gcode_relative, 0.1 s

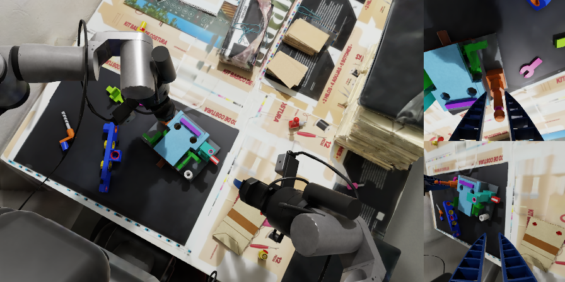R 318 -199 179, 14 56 -82, 5 -83 -56, 20. L 418 80 95, -2 -4 -100, 46 89 -4, 28. Camera 229 -168 971, 19 10 -98, 44 -90 0

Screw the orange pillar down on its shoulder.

T1 G91 G1 X0.0 Y0.0 Z0.0 A0.0 B0.0 C0.0 S18.6
T2 G91 G1 X0.0 Y0.0 Z0.0 A-0.1 B0.3 C10.4 S28.7
